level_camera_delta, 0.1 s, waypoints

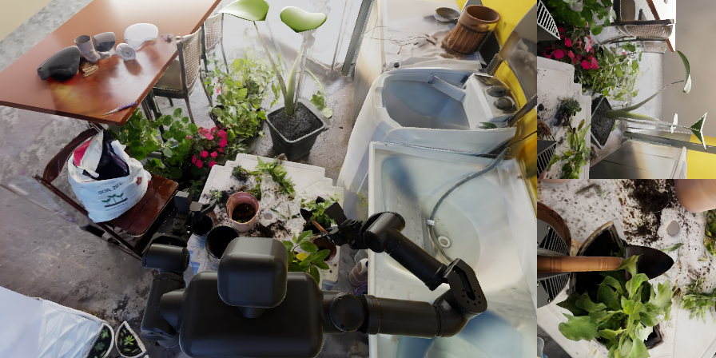R 262 1113 498, -30 87 38, 78 -1 63, 15. L -236 998 628, 17 29 94, 98 0 -17, 94. Camera 1257, 2 82 57, 100 -3 0

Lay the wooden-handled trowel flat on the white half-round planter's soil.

R500505500500500500485
